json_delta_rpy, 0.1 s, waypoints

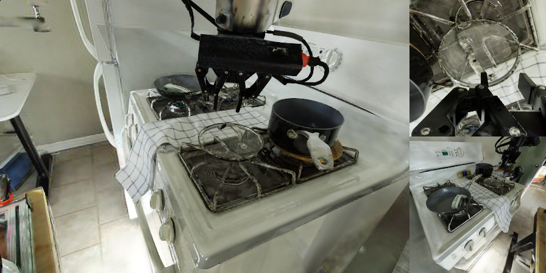R 517 -65 163, 16 25 -95, -77 64 4, 44. Camera 224 -375 348, 52 67 -53, 81 -59 4

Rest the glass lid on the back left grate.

{"arm": {"position": {"x": 14.4, "y": 3.2, "z": -1.8}, "rotation": {"roll": 0.8, "pitch": -1.3, "yaw": 9.7}, "grip": 0.51}}
